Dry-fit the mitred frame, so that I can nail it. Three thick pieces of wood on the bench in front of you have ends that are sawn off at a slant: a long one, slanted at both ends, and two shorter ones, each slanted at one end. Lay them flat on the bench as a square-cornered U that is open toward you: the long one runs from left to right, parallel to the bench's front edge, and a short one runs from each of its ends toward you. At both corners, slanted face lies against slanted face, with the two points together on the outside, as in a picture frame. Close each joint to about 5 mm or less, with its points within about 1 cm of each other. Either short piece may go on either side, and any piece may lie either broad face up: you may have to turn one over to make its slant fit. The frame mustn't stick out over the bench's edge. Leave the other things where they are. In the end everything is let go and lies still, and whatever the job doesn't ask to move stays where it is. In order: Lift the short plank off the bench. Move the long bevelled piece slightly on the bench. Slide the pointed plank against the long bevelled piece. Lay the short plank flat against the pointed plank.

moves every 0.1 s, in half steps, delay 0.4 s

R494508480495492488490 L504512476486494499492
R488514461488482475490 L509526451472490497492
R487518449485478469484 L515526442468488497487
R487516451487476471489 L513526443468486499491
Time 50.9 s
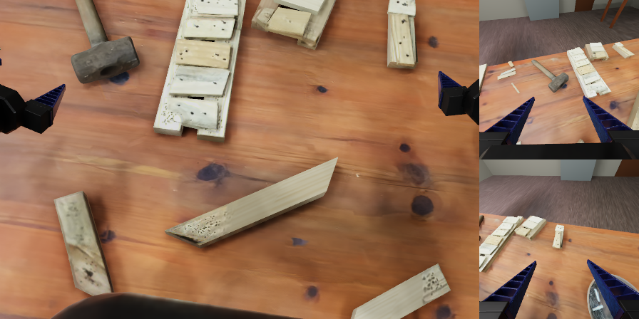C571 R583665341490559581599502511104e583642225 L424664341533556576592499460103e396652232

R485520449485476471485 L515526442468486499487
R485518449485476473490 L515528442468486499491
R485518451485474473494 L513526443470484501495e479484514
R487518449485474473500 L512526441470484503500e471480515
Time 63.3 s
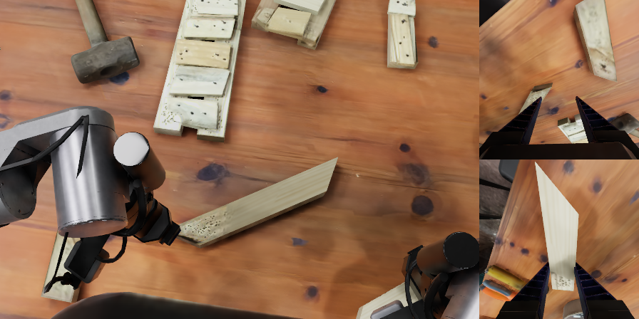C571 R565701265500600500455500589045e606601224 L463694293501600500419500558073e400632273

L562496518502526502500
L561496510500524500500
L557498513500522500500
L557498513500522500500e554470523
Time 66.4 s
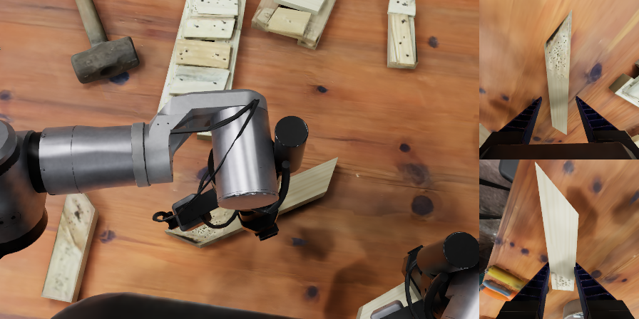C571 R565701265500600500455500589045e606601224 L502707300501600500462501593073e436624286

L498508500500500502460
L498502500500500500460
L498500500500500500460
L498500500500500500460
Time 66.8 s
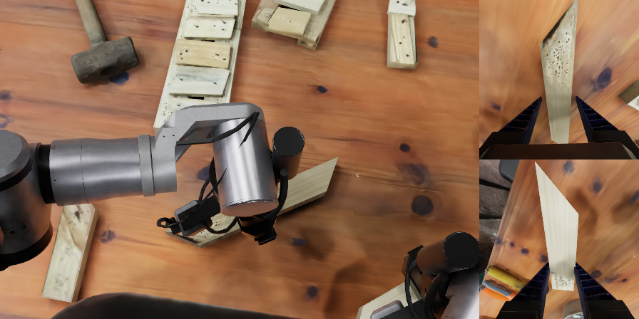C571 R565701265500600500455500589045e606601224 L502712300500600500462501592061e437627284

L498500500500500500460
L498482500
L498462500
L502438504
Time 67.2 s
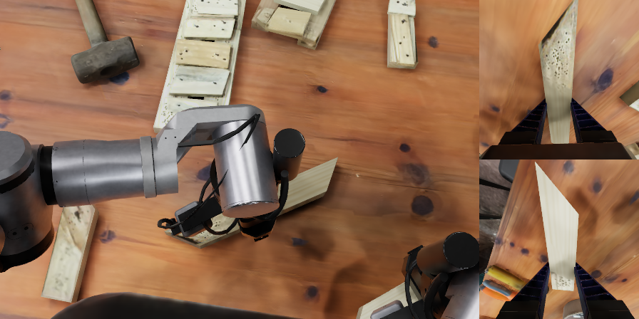C571 R565701265500600500455500589045e606601224 L502712300500600500462500592046e437627284

L504424504
L504450504e496490504
L504482502e500504498
hold
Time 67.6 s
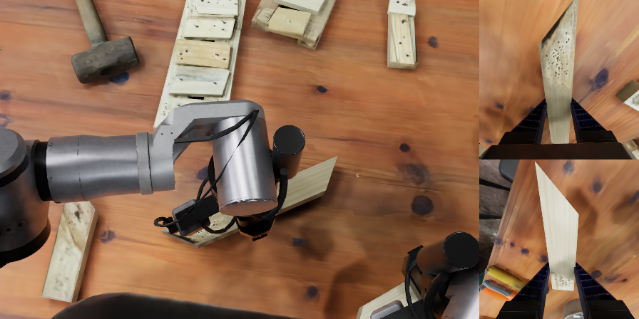C571 R565701265500600500455500589045e606601224 L501706299500600499462501593046e436625285

hold
hold
hold
hold
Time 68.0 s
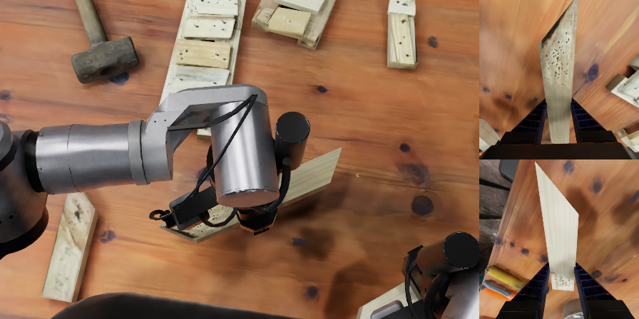C571 R565701265500600500455500589045e606601224 L502700300500600500462500593046e435623287

hold
L474500504500510500490
L447500509500522500490
L429500515500526500490
L431500511500528500490
L448502507500520500490
L448502507500520500490
L438500508498526498490
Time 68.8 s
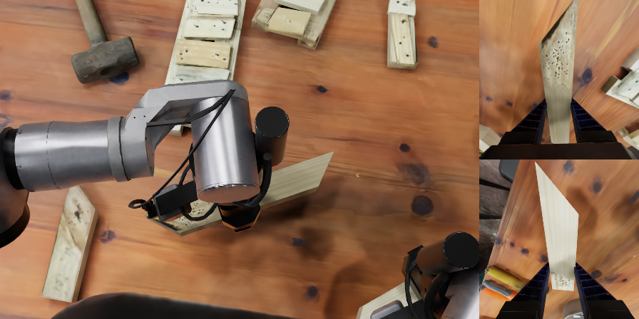C571 R565701265500600500455500589045e606601224 L493699302500600500475500597046e428623287

L445502509500520500490
L449502509500520500490e456502486
L445502509500524500490e452502484
L445504509500518500490
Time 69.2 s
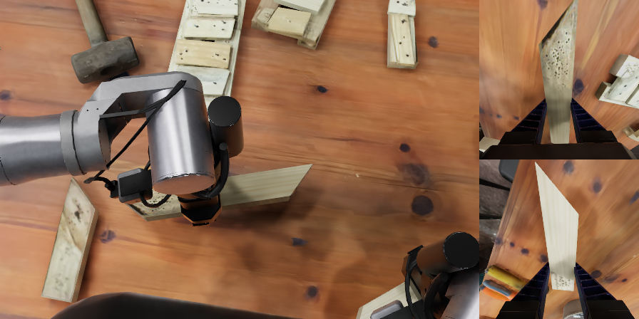C571 R565701265500600500455500589045e606601224 L483699304500600500490500599046e418621287

L464514505500514498490
L474524504500510500490
L476528502498506500490
L480524502498506500490
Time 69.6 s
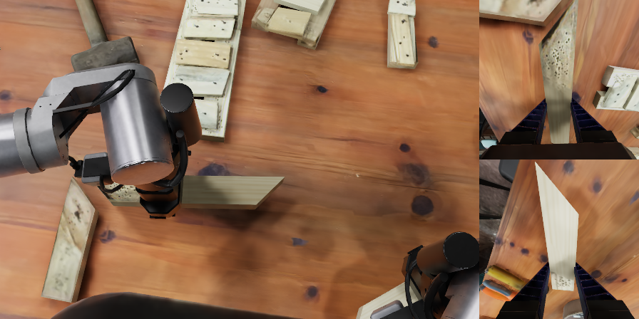C571 R565701265500600500455500589045e606601224 L470700306500600500507500600046e408620284

L482518502500504500490
L490514501
L496514500
L500514500
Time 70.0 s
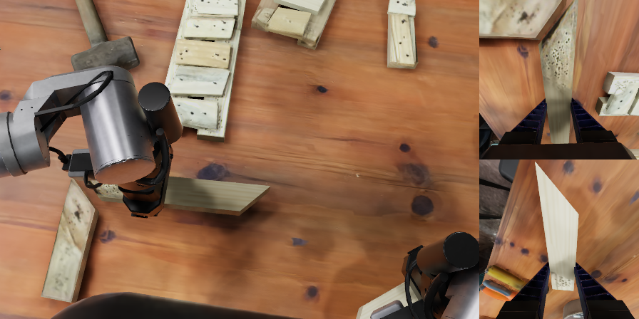C571 R565701265500600500455500589045e606601224 L465704307500600499514501599046e404620283

L500514498
L498514498
L498514500
L500510500
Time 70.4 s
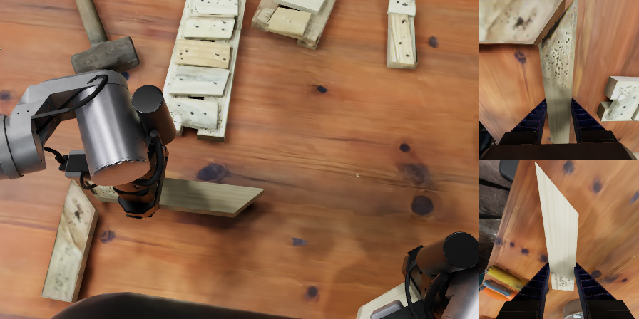C571 R565701265500600500455500589045e606601224 L464707307500600500514500599046e403621282

L500506500
hold
hold
hold
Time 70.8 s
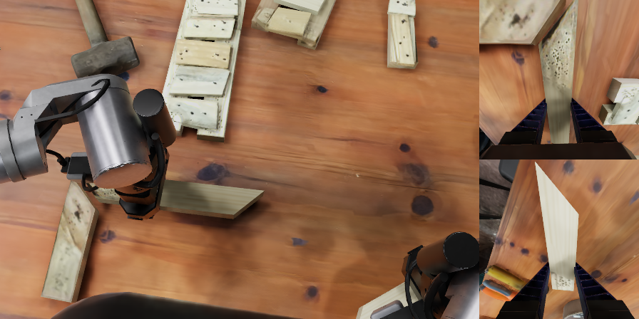C571 R565701265500600500455500589045e606601224 L464709307500600500514500599046e403622281

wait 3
L496504496
L491508493
L489508491
L495504494
L496502496
L493504495
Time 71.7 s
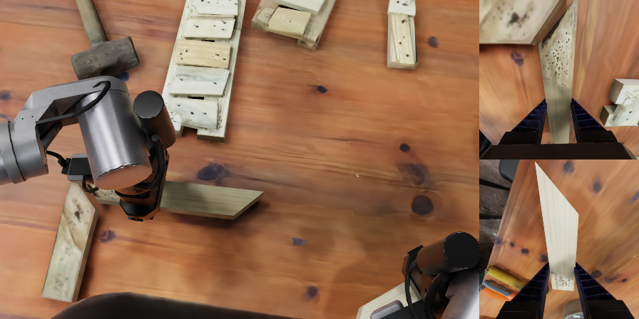C571 R565701265500600500455500589045e606601224 L464710306500600500515500599046e403623281

L491504495
L493502495
L496500496
L498500496
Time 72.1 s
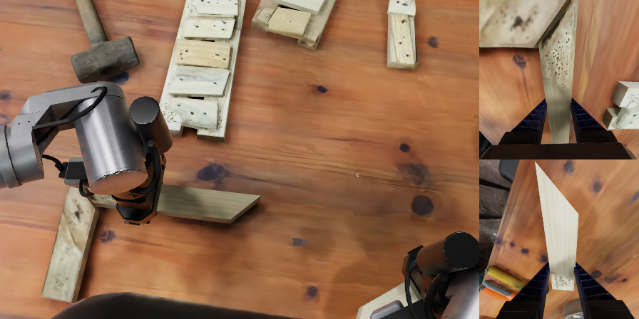C571 R565701265500600500455500589045e606601224 L462711305500600500515500599046e402623280

hold
hold
hold
hold
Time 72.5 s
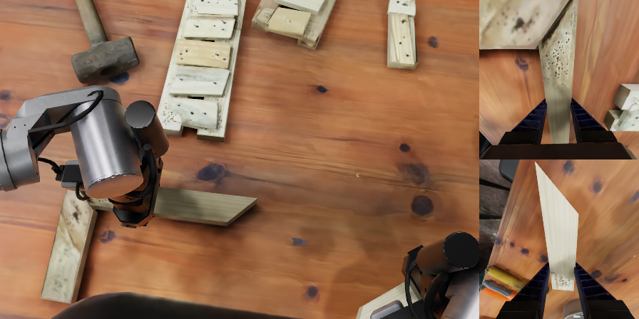C571 R565701265500600500455500589045e606601224 L461711304500600500515500599046e401623280

L498500500500500500524
L498500500500500500524
L500500500500500500521
L500500500500500500505
hold
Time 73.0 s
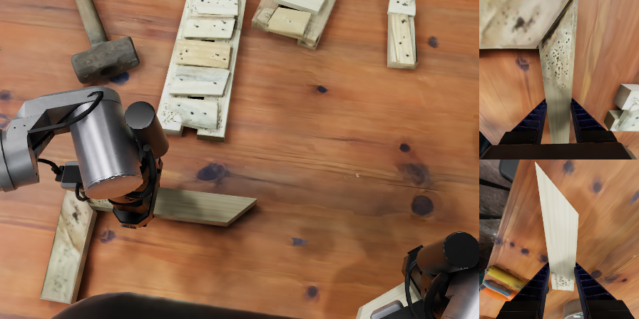C571 R565701265500600500455500589045e606601224 L461711304500600500515500599047e401623280

hold
hold
R492474501501506506490 L500464500
R484448502501514512490 L500426500
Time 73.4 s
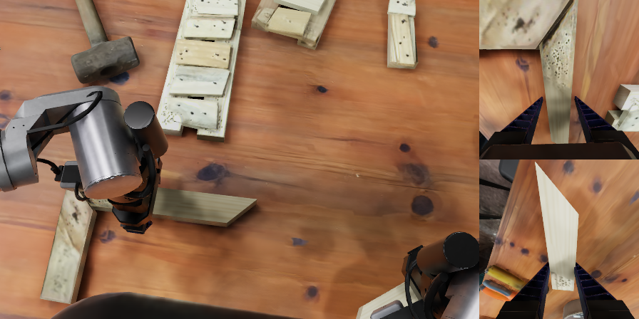C571 R565701265500600500455500589045e606601223 L461711304500600500515500599069e400622280

R477452510502522516490 L511412505501508492506
R471468511502528520490 L516420498501516486506
R481484508501520514490 L508450499499510490500
R482486506499520514490 L512468499500514484500
R472484505498528520490 L517474492500524476500e468500479
R471484509496532522490 L519476490501526472500e465504473
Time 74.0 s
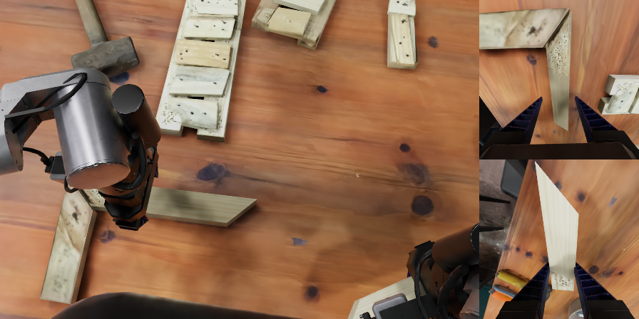C571 R561693266489599501469496595045e607595221 L462697303505600498520501598074e397617280

R471486507494530525490 L521478488501524472500
R471486509494530525490 L519482490503524474500
R475488508494532523490 L519482490505526471500
R473488507492532523490 L519484488505524471500
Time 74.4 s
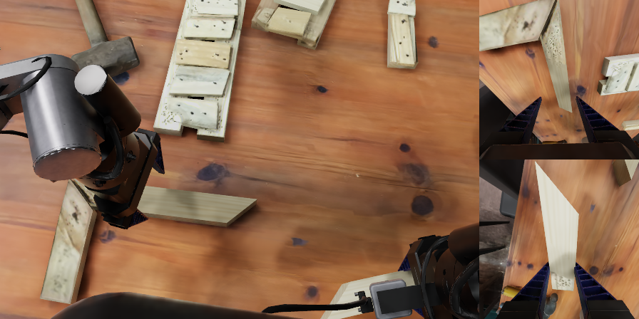C571 R555690266476597502487495599045e607591219 L466691302520598497534496594074e391615277

R473490507490530523490 L519486490505522471500
R471490509488528525490 L519486490507522471500
R471490509488528525490 L517486492509522473500
R471490509486528523490 L517486492511520473500
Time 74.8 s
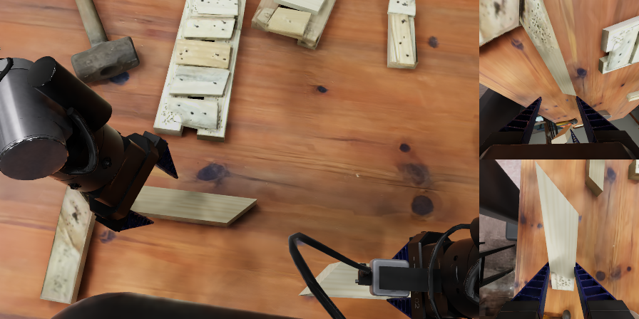C571 R549687268460591504510500600045e608590217 L470688299538592494549485586074e385615272

R469490507484528526490 L517486492511520471500
R469490509484526526490 L515488491511520471500
R471492509484526526490 L517488492511518471500
R469490509482524526490 L519486492513516471500
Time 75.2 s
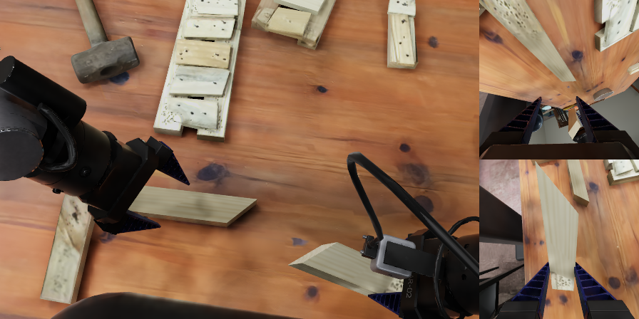C571 R543685269447585506527510596045e608590216 L474685297554584492558470576074e381616268

R469490507480524526490 L519486492515516470500
R469490507480522526490 L519486492515516470500
R470490505480522524490 L517488492515514470500
R468490505478520526490 L517488492517514470500
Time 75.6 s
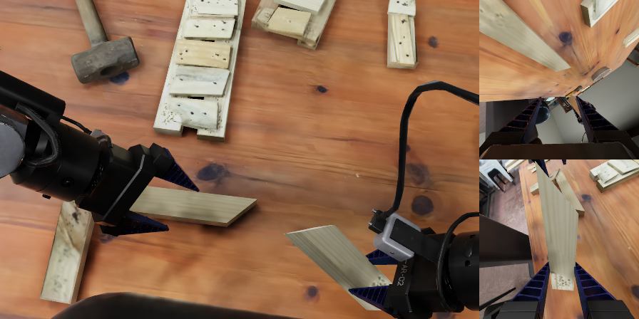C571 R536682270433574507540528587045e608594216 L478682295569572489560451563074e379620263

R468490505476520526490e493552491 L517488490517512470500
R471490507476518526490e491556491 L517486490517512470500
R471488507476518526490 L515486491519510470500
R469490507474516527490 L517486492519508470500e525548467
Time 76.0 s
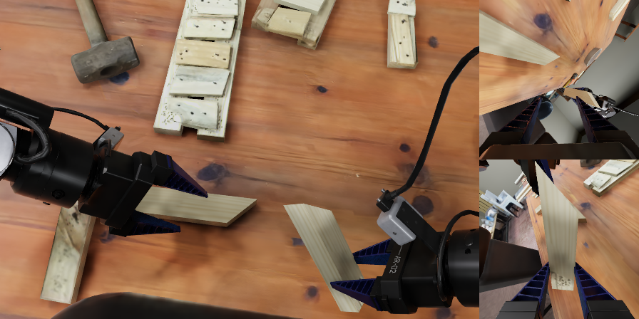C571 R529679271421560509547550573045e607600215 L483679292583554488553429546074e380628257

R468490505474514527490 L517488490519508470500
R468490505474514527490 L517486490521508470500
R468490505472512527490 L515486492521506470500
R468490503471510529490e478552502 L517486492519504470500
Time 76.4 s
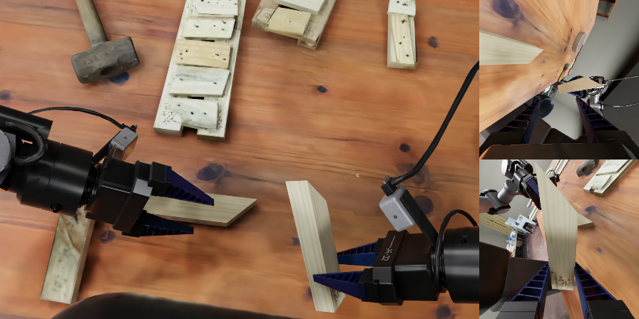C571 R523677272412546510543571556045e605610215 L487676290592537487539413530074e384636251

R469490507473510529490e476552502 L517486490519504470500
R471488509472510527490 L517486490521502470500
R470490505470508527490 L515486492521500468500
R470490505474504525490 L508492495512500481500
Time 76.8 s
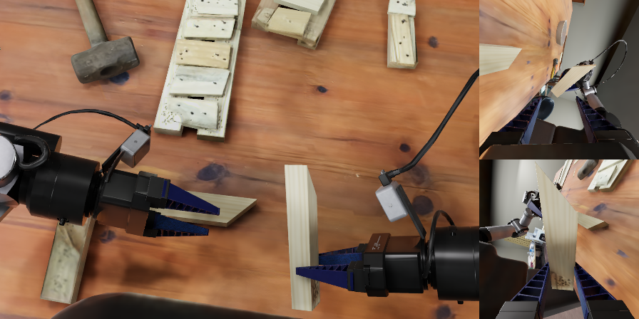C571 R516675273405530511532587537045e602618216 L491673287597518486519403514074e390645246

R474492504478502522490
R480492504482502518490
R490496501489502509490
R490496501493500509490
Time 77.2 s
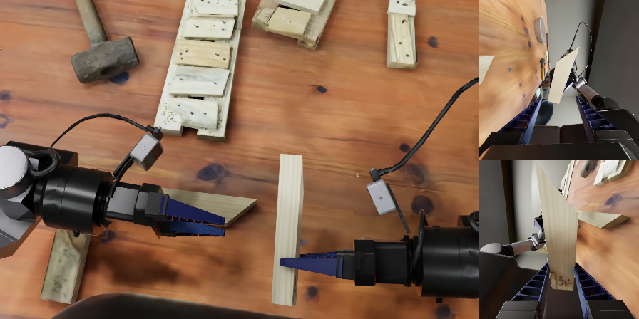C571 R510672275402514512516597517045e598626217 L494670285599500486500400500074e396650243

R488494503491500511490
R486494501489500511490
R488494501489500509490
R486494501489500511490
